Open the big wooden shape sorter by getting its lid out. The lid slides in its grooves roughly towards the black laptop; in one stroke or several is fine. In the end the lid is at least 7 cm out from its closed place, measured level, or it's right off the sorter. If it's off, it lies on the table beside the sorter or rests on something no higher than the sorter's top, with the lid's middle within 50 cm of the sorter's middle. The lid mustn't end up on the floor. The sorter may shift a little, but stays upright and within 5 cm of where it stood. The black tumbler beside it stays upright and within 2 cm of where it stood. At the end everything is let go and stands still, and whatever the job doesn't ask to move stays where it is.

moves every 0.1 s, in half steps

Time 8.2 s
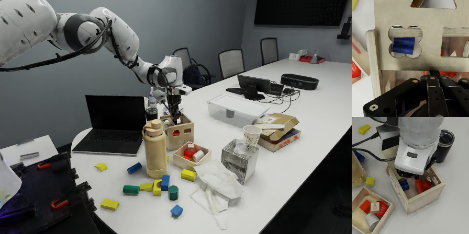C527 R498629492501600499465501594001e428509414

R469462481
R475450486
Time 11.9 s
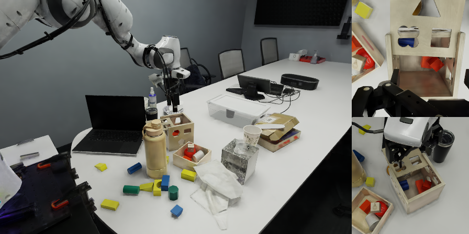C527 R496609491500600500465500594088e425493409

done
